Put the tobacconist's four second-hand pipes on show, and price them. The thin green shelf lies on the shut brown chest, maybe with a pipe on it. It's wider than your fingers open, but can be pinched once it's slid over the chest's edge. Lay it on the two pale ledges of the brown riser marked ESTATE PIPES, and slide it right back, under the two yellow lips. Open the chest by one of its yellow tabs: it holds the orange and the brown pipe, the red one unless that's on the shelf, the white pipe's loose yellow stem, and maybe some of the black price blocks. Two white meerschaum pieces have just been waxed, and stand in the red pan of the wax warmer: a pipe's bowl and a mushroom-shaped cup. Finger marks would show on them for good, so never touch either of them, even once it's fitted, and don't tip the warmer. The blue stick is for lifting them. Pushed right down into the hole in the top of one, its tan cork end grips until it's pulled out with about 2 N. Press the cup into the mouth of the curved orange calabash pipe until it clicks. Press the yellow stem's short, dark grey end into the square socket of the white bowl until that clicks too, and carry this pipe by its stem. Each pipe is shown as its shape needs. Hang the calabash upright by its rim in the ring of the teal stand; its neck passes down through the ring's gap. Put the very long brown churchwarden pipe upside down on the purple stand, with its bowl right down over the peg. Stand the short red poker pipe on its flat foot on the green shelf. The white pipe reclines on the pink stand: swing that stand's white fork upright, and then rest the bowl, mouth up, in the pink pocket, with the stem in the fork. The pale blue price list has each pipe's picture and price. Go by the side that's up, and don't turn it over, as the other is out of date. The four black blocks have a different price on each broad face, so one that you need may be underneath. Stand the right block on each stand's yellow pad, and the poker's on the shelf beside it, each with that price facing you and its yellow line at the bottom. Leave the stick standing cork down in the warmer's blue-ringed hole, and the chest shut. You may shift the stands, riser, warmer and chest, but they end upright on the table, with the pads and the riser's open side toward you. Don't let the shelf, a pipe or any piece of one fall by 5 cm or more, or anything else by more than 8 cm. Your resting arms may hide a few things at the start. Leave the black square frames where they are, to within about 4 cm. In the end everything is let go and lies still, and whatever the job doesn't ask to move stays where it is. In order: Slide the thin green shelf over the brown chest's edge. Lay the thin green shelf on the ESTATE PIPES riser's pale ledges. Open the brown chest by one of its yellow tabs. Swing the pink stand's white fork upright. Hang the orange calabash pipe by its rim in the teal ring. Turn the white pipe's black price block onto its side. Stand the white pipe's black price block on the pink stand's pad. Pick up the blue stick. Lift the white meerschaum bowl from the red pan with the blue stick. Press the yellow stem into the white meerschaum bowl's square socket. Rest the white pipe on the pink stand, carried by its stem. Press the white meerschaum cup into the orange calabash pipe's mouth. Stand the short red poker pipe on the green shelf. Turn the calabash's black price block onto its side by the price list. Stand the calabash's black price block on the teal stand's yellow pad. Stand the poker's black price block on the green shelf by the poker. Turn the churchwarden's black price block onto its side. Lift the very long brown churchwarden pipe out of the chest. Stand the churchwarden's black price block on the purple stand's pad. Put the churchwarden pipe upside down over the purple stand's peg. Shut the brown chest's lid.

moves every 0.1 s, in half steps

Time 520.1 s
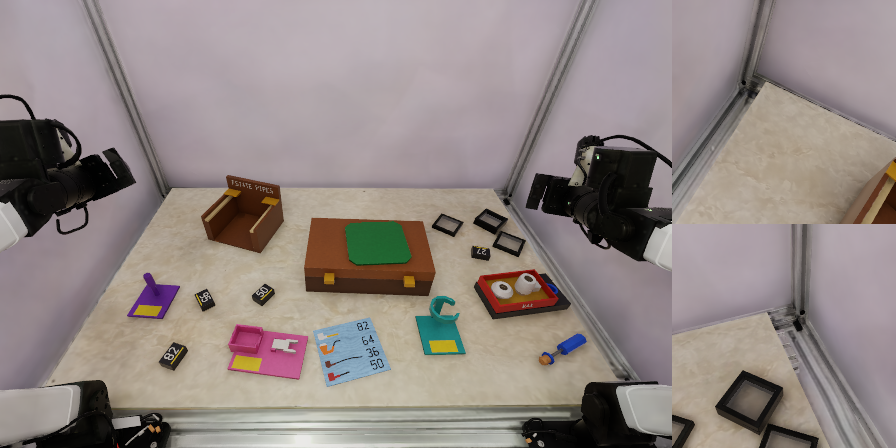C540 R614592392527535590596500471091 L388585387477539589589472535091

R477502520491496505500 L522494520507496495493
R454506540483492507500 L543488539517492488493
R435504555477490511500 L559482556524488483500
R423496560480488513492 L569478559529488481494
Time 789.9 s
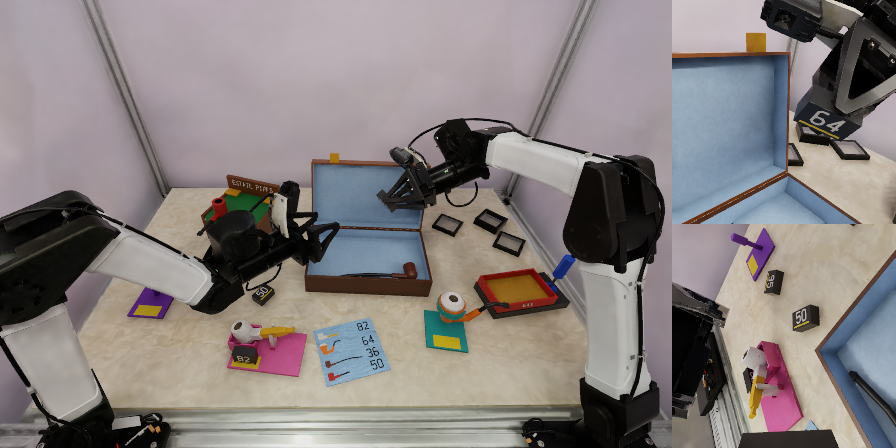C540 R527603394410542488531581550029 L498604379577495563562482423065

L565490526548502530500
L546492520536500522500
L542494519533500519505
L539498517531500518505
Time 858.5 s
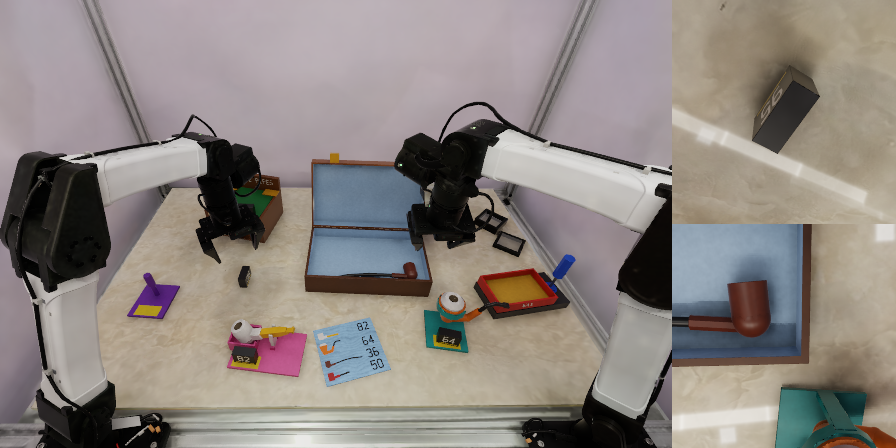C540 R549612370507597524600493499059 L448629379504600503586496551075

R474534552466490510494 L497530510496382507500
R473530547471492510500 L497530510497390505500
R472542544475494510500 L497528510497388505500
R479546530478494509500 L497530510497392505500
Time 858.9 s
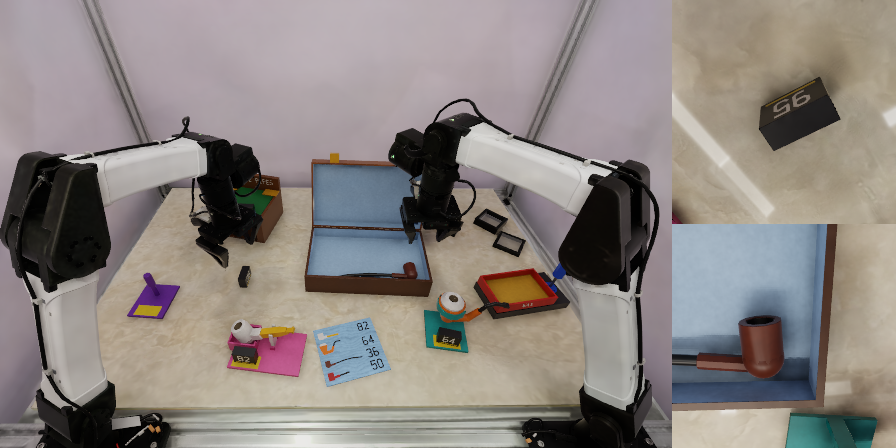C540 R547617380506599512600493501054 L447629379503600503551496586075

R478546522481494511500 L497530510497398505500
R478536518486496511500 L497528510497418505500
R480532514490496511492 L495534515497446505500
R479528512492498512492 L495536520496468507500
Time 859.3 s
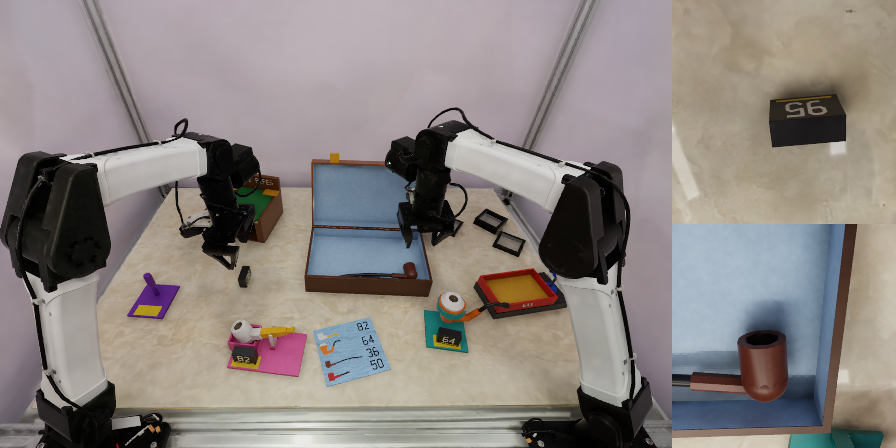C540 R547623383507600506600493503049 L447629380502600502511498599075

R479528510492498512494 L493538523498482508500
R481530511490498511500 L494540526498490508500
R481534511491498509500 L492540525498494508500
R480534513493498510500 L491538527499496506500
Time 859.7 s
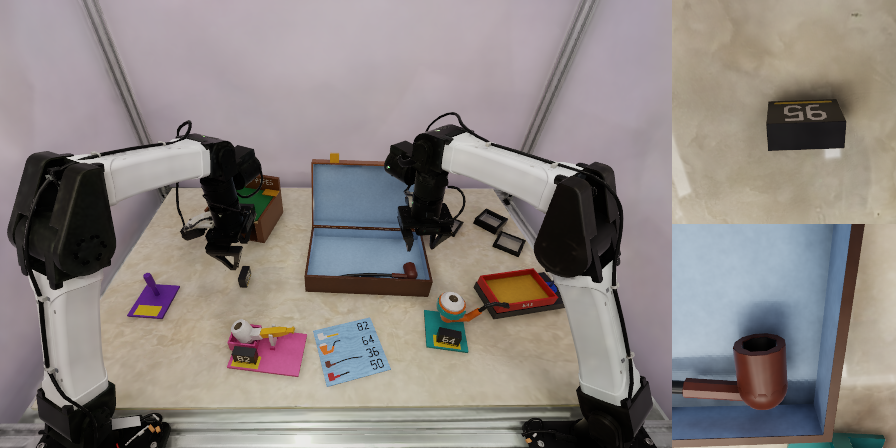C540 R547626383508600503600492504046 L448631381502600501507499600075

R478528514495498511500 L489538528501496507500
R478524514496500512500 L487536527501496507500
R480522513496500512500 L488534525501496507500
R479518512496500512500 L490532524501498507500
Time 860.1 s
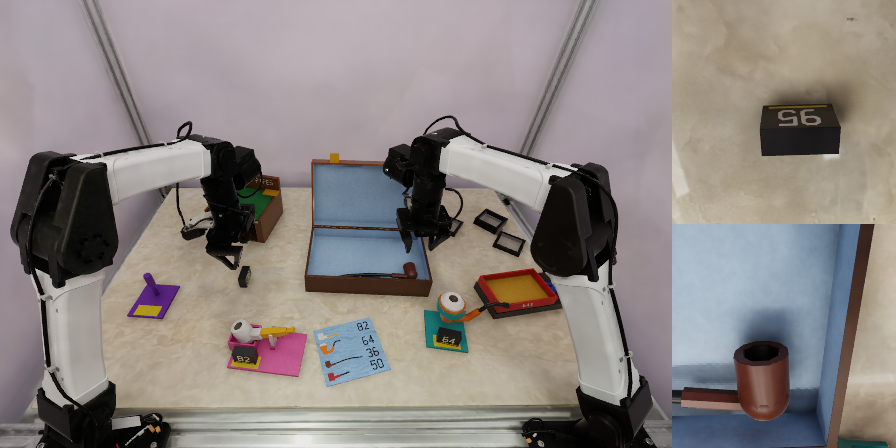C540 R547628384508600502600492504046 L447631382502600501506499600075

R479516510496500512500 L491532522501498507500
R480516508496500512500 L491530522501498507500
R480516508496500512500 L490532520501498507500
R483514507497500510500 L491528518501498507500
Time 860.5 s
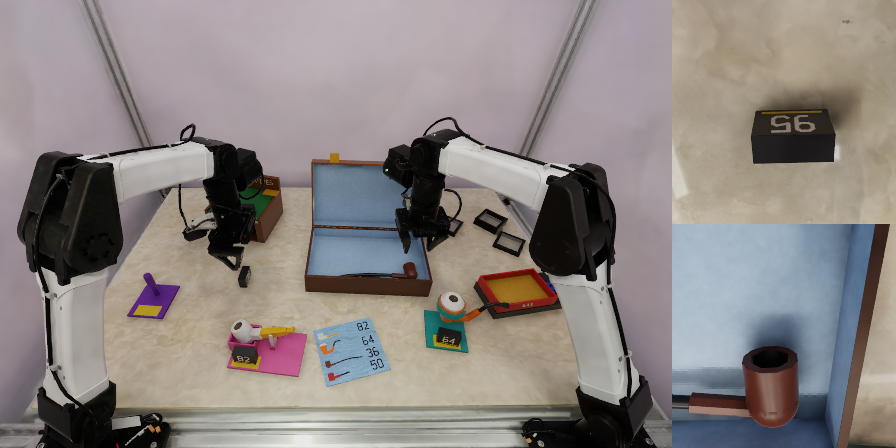C540 R546629384506600501600494504046 L447634383501600500506500600075

R488508505498500508500 L489518513502498505500
R492502503 L492506507
R496498500 L495500502
hold
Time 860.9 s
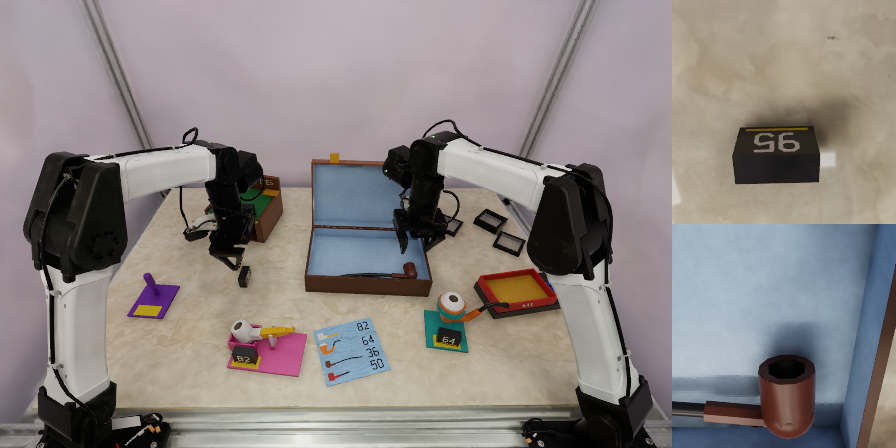C540 R544630385503600501600497504046 L446635385499600502505498600075

L500500496
L500500496
L500500496
L500500496
L500500496
L500500496
L500500496
L500500496
R504518496498500499500 L496528489495500502500
R509538491496500498500 L495556484494500504500
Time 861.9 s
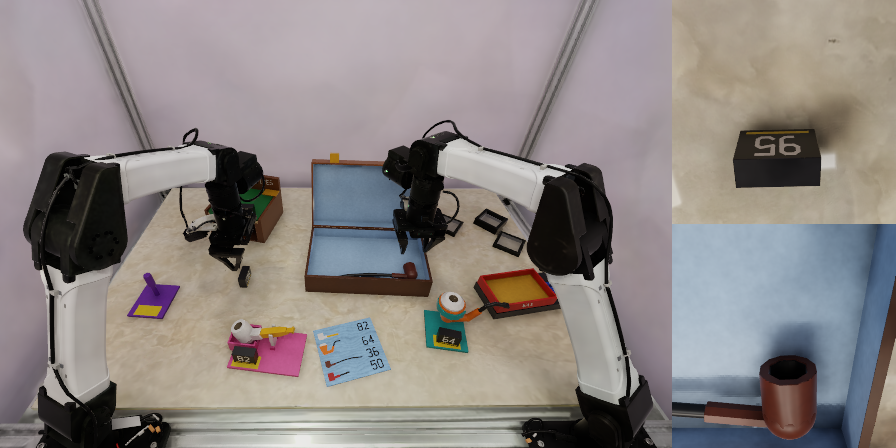C540 R545631385503600500600497504046 L446637384498600501505499600075

R509554491 L494572486495500502500
R505554498 L497574496
R500542509 L505562509
R497534514507500504500 L506556514
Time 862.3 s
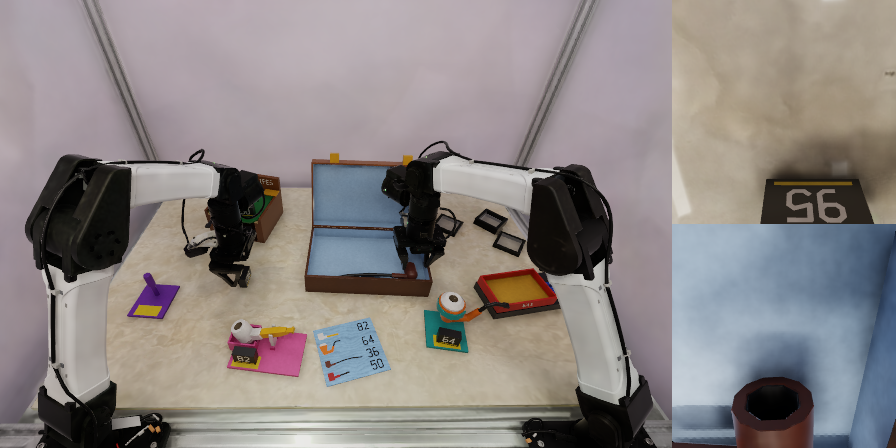C540 R546641382505600497600495504046 L445646381497600498505502600075

R498530513505500503500 L505550513
R499528511 L504548511
R501530507 L503546508
R502532505 L503544508
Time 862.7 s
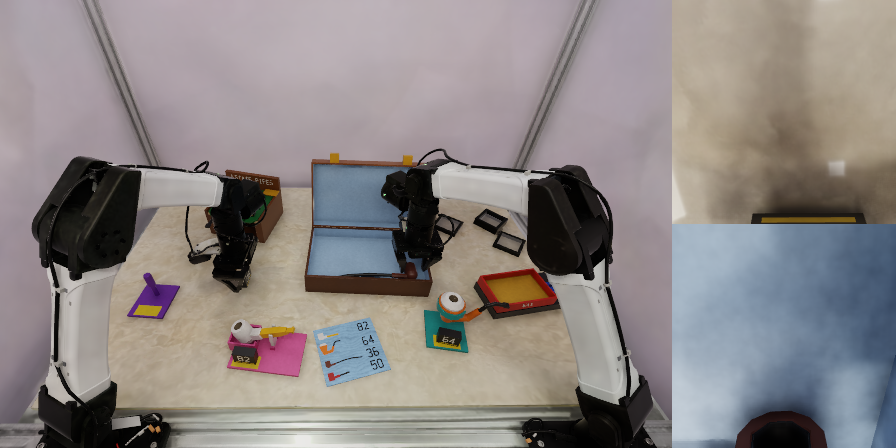C540 R546644383504600498600496504046 L445651382498600499505501600075

R502526505 L501536507
R503526504 L505522512
R504528502 L505510516503500499500
R504530500 L507502517505500498500
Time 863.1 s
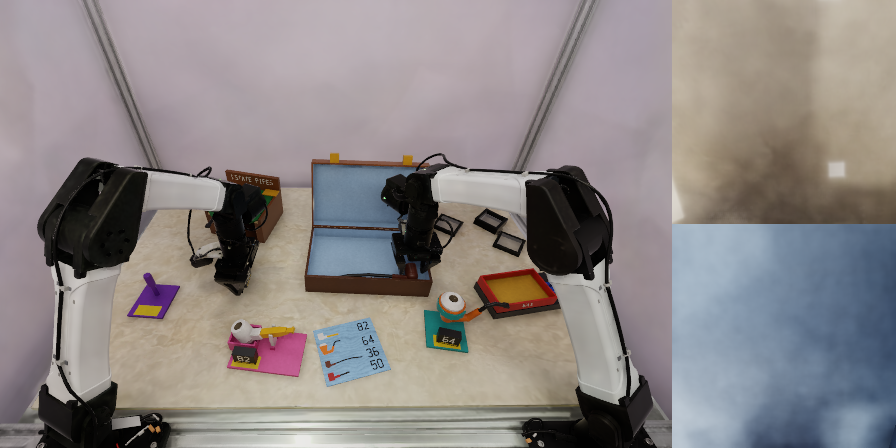C540 R545647384504600499600496504046 L445654382498600499505501600075

R503520504500500500500 L507500517
R500512509502500501500 L505498516
R499508511 L504498515
R501508507 L505500513
